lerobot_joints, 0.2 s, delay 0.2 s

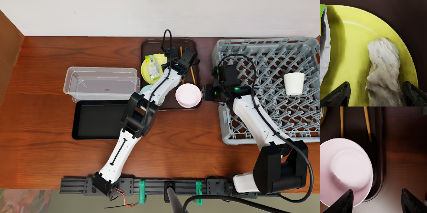R joints 12 95 65 -33 -7 14, 384 -164 115, 42 19 -89, 2 -98 -21, 46. L joints -33 150 128 -41 -30 -44, 555 -4 38, 62 20 -76, 32 -95 0, 51. Camera 38 35 903, 34 1 -94, 1 -100 -1
{"right_j1.pos": 11.6, "right_j2.pos": 94.8, "right_j3.pos": 65.1, "right_j4.pos": -33.4, "right_j5.pos": -6.7, "right_j6.pos": 14.3, "right_grip.pos": 51, "left_j1.pos": -32.8, "left_j2.pos": 149.7, "left_j3.pos": 128.0, "left_j4.pos": -41.0, "left_j5.pos": -30.2, "left_j6.pos": -43.7, "left_grip.pos": 56}

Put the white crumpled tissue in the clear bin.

{"right_j1.pos": 12.4, "right_j2.pos": 94.1, "right_j3.pos": 63.4, "right_j4.pos": -32.7, "right_j5.pos": -6.2, "right_j6.pos": 15.4, "right_grip.pos": 51, "left_j1.pos": -31.6, "left_j2.pos": 149.5, "left_j3.pos": 125.9, "left_j4.pos": -40.1, "left_j5.pos": -29.6, "left_j6.pos": -42.8, "left_grip.pos": 57}
